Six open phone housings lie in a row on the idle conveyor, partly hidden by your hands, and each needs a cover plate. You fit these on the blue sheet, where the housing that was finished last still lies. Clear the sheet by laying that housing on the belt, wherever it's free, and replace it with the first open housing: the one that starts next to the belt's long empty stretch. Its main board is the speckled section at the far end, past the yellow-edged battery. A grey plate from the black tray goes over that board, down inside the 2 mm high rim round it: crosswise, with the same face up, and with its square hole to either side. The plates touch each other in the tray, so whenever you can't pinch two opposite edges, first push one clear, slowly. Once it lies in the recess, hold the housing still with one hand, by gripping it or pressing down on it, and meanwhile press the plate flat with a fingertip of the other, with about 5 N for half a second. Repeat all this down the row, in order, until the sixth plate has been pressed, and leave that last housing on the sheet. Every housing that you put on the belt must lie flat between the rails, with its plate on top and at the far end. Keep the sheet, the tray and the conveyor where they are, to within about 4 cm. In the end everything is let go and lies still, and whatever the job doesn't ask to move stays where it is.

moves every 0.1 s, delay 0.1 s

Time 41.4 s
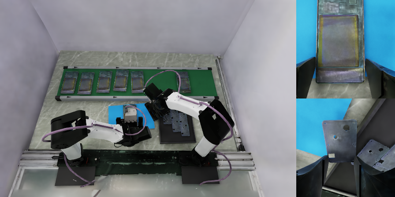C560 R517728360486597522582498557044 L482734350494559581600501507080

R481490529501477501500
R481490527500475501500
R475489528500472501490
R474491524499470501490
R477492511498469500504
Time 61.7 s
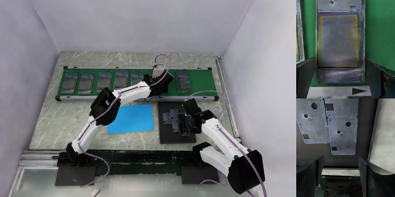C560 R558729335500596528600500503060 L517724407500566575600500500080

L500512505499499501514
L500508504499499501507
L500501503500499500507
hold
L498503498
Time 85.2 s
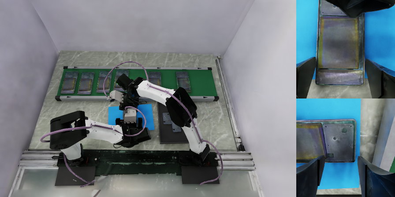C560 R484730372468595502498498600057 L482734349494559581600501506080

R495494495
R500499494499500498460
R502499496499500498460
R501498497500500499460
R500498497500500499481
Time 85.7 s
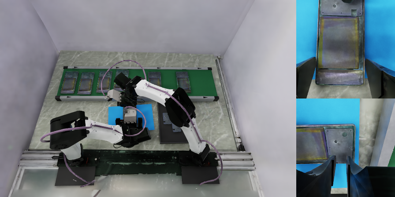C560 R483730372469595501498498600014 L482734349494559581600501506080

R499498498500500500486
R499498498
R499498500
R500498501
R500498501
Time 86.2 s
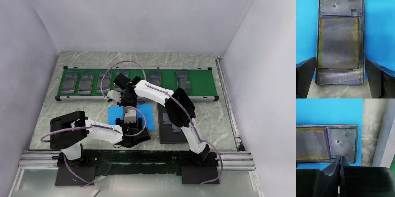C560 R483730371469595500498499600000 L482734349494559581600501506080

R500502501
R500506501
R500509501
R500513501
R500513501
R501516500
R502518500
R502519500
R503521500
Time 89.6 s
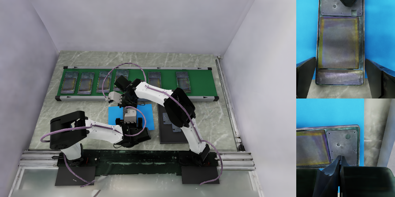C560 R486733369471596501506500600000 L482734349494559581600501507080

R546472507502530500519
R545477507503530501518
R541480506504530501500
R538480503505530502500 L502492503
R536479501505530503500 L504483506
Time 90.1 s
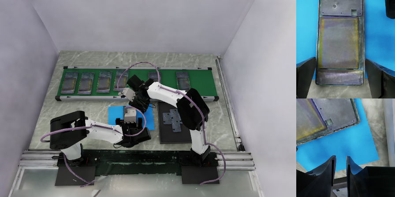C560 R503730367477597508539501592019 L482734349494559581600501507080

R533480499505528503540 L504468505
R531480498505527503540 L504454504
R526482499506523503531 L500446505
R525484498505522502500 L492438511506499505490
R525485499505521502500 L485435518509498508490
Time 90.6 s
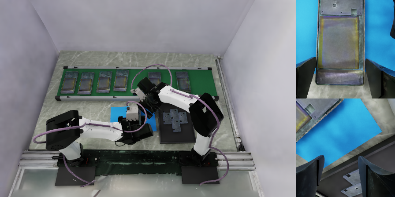C560 R514728361480597515563501578060 L488726347501567574600493505080

R526485499505521502500 L481433522510498510490
R520486502505517502500 L478445521511498510490
R520486501505516501500 L478451531511499511490
R520487500505517501500 L479457540511500512490
R526489496505519501500 L482456551511500512490
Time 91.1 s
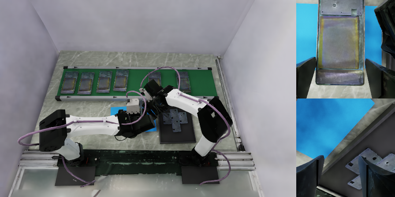C560 R520727358483597519576501565060 L489714351501568574600493505080

R522488499505516501500 L485459544512500510490
R522487500505516501500 L490464546512501509490
R521487500505516501500 L493471548511501509490
R527490496504518500500 L494474556511501509490
R523490498504516500500 L492474550511499509490
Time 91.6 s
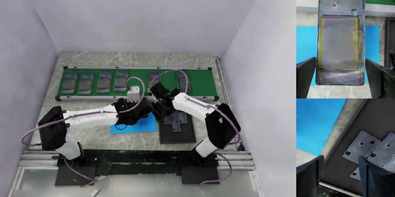C560 R528726354486597522586501550060 L489709365501567574600494504080

R524489498504516499500 L493474550511500508490
R525491496503517499500 L495473549511501508490
R531492492502519498500 L497472557511500507490
R527492493502516498500 L493473550511498507490
R527492493502516498500 L493474550511498507490
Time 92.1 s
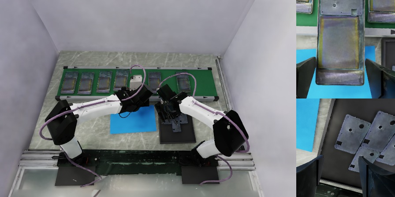C560 R534725352490596526594501534060 L491709381502567574600495502080

R527494492501516498500 L493475550511499507490
R532495489501518498500 L494475557511499507490
R527494491501515498500 L491475550511498507490
R524495492501513497500 L491482548511498507490
R522497494501512497500 L492488546510498507490
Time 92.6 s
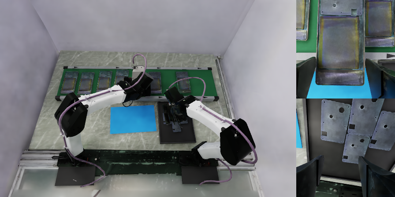C560 R541725348493596527598502519060 L493709394503567574600495500080

R524500493500513497500 L494491549510498507490
R522499494501511497500 L491489544510497507490
R517499496501508497500 L489490535511497507490
R512500498502505497500 L489489527511497506490
R511502499502504497500 L490489524512496505490
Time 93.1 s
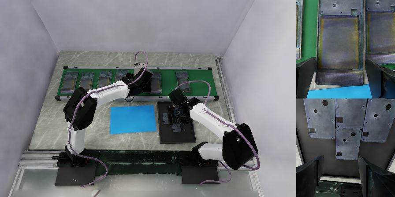C560 R545727346497597526600501509060 L495716404505567574600495497080

R510502501502504498500 L488492523511495506490
R508502504503503498500 L484495520510495507490
R506501506504503499500 L482496516509495508490
R505501507504503499500 L481496514508495508490
R505501506504503499500 L481493513508494508490
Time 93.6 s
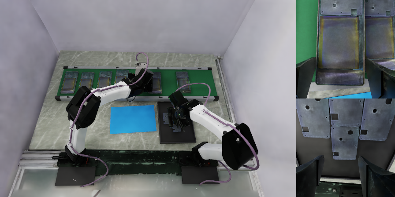C560 R546730345498597525600500509060 L497719406507565575600494496080

R505499507504502499500 L481493513508494508490
R505498506504502498500 L481494512508494508490
R505496506503502498500 L480495511508494508490
R506496506503502498500 L480493511508494508490
R506496506503502498500 L480490512508494508490
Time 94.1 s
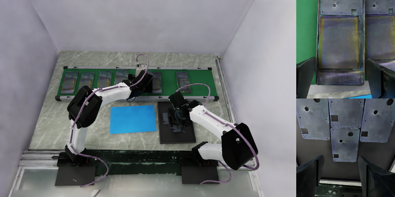C560 R546730345497597525600501508060 L497722406507565575600494496080

R506496506503502498500 L481487512508494508490
R505496505503502498500 L481486513508494508490
R504496504502502499500 L481486512508494508490
R502496503 L480487512508494508490
R500496502 L481487512508494508490
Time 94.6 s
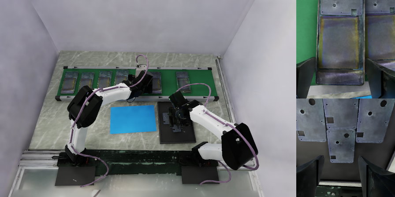C560 R547730346500596527600498506060 L497722406507565576600494496080

R499497501 L482488510507494507490
R499497501 L484489507506494506490
R499498501 L487490505505494505490
R499498500 L490491503504495503490
R499498500 L493492502503496502490
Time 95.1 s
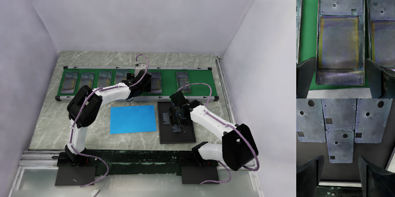C560 R547730346500596528600499506060 L493721409501562579600500499080

R499498500 L497493501502498500490
R499498500 L499494500
L501495499
L501495499
L502495500
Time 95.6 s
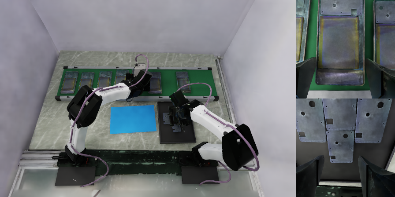C560 R547729346500596528600499506060 L492720409498560580600502501080

L502496500
L502498500
hold
hold
hold
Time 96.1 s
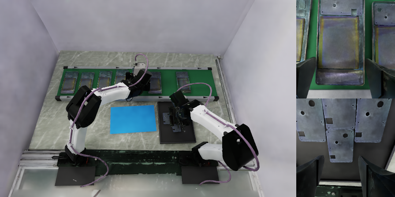C560 R547729346500596528600499506060 L492719409499560580600501501080

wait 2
L501506500
L501511500
L501517500
L501521499
L501524500
L502525500
L502523500
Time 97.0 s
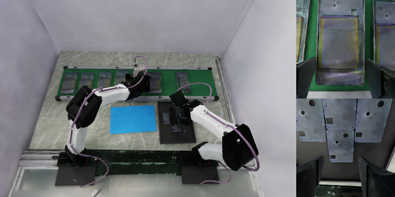C560 R547729346499596528600499506060 L492721409500559581600500501080

L501522500
L501522500497500502490
L501522499497500502490
L500522499497500503490
L500522499497500503490
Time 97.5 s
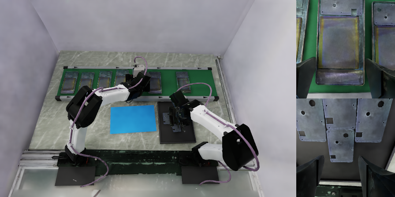C560 R547729346499596527600499506060 L492721409500558582600499501080

L500520498497500503514
L499513498497500502507
L500504499499500500507
hold
L499501498
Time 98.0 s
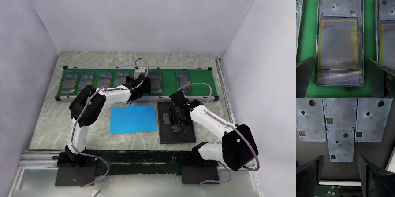C560 R547729346499596527600499506060 L492726410499559581600500501086

L498502497
L498502497
L499502497
L499493497
L499485497
L496469498
L495451500
L481449503502502499500
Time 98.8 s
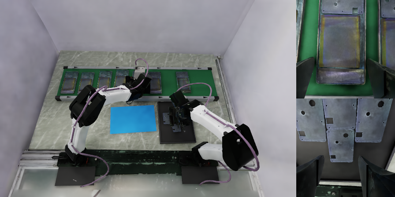C560 R547729346499596527600499506060 L491725408497562579600503501086

L468454506504503498500
L458467506504504498500
L453486505503505500500
L460495504502507500500
L469496505503509499500
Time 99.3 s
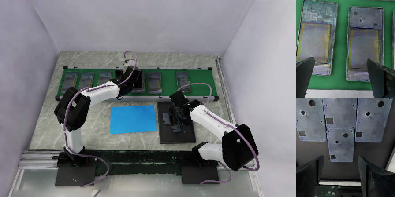C560 R547729346499596527600499506060 L475716410497560580600502502086

L482490506504508498500
L488487507506508497500
L492487507506507497500
L491491505506507497500
L490492505505505498500
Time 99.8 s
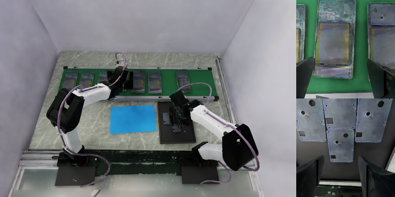C560 R547729346499596527600499506060 L466719411501560580600501498086

L495493505505505498500
L501493505505505498500
L504493505505504498500
L504495504504504498500
L503498504504503498500
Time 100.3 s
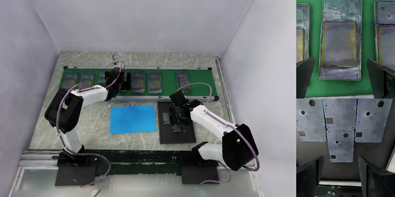C560 R547729346499596527600499506060 L464720411502559581600501497086

L503499503503503499500
L502499503503503499500
L502497504502503499500
L502498503502503499500
L502498503
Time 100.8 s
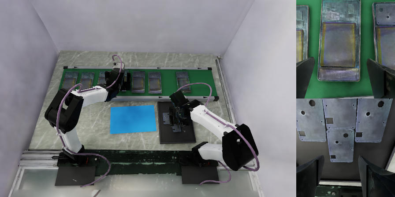C560 R547729346499596528600499506060 L465720411504557582600500496086

L502498503
L502498502
L501499501
hold
hold
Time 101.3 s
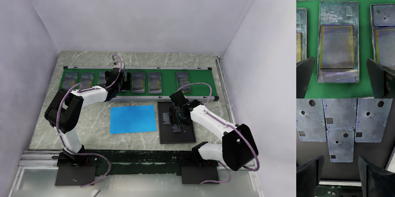C560 R547729346499596528600499506060 L465720412506556582600499493086

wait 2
R499506500 L498502501499499500500
R498511500 L496505501499498501500
R499511500 L496505501
R500514499 L497508500
R502518495 L498511500498499501500
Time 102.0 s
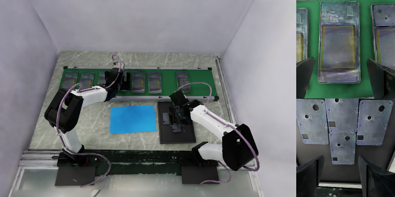C560 R546729348498595530600500506060 L465720412506556582600499494086

R503518494497500498500 L498511500497499501500
R504518493497500498500 L497513500497499502500
R503516494497500498500 L498513499497499502500
R503514494497500498500 L498513499497499502500
R504513493497500498500 L499514498497499502500
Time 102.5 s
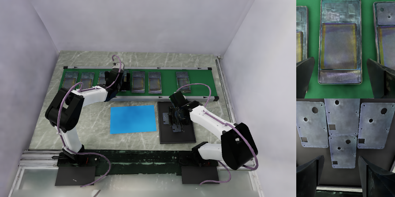C560 R546731348498595530600500506060 L464722412505558582600500494086

R504512493497500498500 L499514498496499502500
R504512493497500498500 L499514498496499502500
R504511493497500498500 L499512499497499502500
R504510493497500498500 L499510499497499502500
R502506496 L499508499
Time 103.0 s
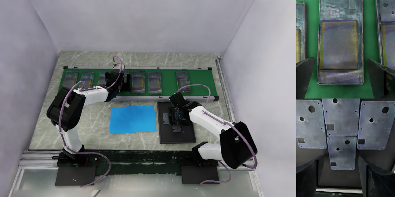C560 R547734347499596528600499506060 L464725412504559581600501494086

R501502499 L499506499
L499506499
L499506499
L499505499
L499503500
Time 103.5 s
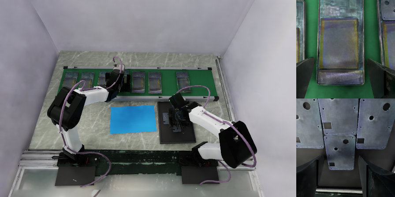C560 R547734346499596527600499506060 L464726412504560580600501494086

hold
L500498501
L500497501
L500498502
L500498502
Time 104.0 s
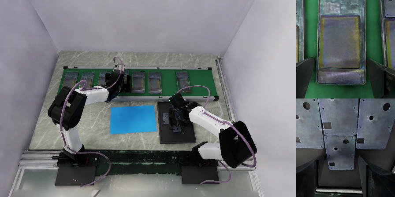C560 R547734346499596527600499506060 L464727411503561579600502494086

L501498501
hold
hold
hold
R500500500500500500477 L500499501501500499477
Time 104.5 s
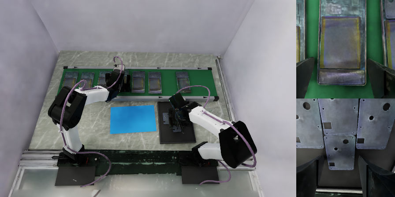C560 R547734346499596527600499506060 L463726412502561579600503495086

R500500500500500500477 L500499500501500499477
R499500500500500501483 L500499500501500499482
R499500499500500501493 L501499500501500499483
R499500499500500500493 L501499500501500499483
R499500499500500500493 L501499500501500499483
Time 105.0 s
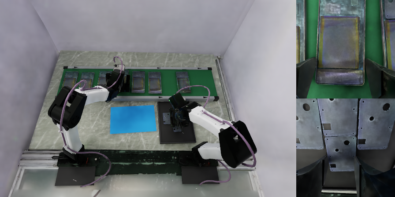C560 R547734346500596528600498505044 L464726412503561579600502495080

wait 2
L500491500
L500482500
R499491499 L502466495
R500482499 L505450490
R495476502499496500490 L509448477
R490470506500492501490 L514451470503498499490
R485468510501489501504 L518462461503498499490
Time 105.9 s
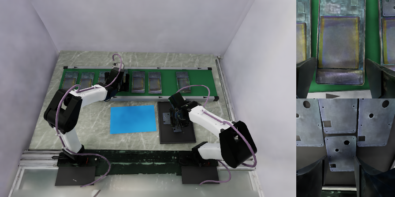C560 R546731347500596528600499506044 L465717407503562579600502495080

R482476510500485500500 L517479455501497500490
R482485509498481499490 L511492452499496501490
R480491509497479498490 L506499451498494502490
R487493506498483498504 L500497466499494502490
R484491509500483499500 L501494467501494501490
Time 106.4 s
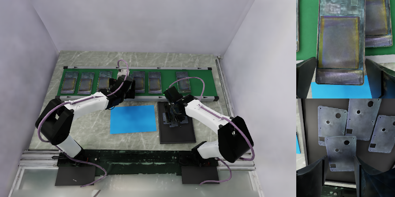C560 R539727351495596527598499522044 L474714390504562578600501495080

R483491511500482500490 L501493466501493501490
R478491515500479500490 L504494457501494501490
R482492512500483500504 L503494467501495501490
R482492512501483501500 L501495466501495501490
R480491513502482501490 L499496466501493502490
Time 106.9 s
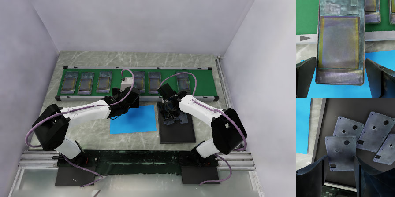C560 R534727354492597524593498538044 L480713377504562578600499496080

R476490518502479501490 L500497459501493503490
R479491516502483501504 L499496467501494503490
R479491516502482502500 L498498467502494503490
R479491515502481502500 L496499468502492503490
R475491517502479502490 L498500462503492503490
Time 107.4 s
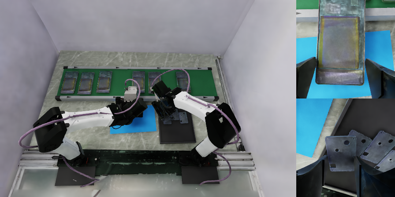C560 R528726358489597522585498553044 L483715365501563578600498500080

R471491519502477502490 L502507459503494503490
R471491519501476502504 L501514463503493503490
R473491518501477501500 L498518471503492504490
R470491518501474501500 L494524480503492505490
R469491517501471501490 L492526488504494505490
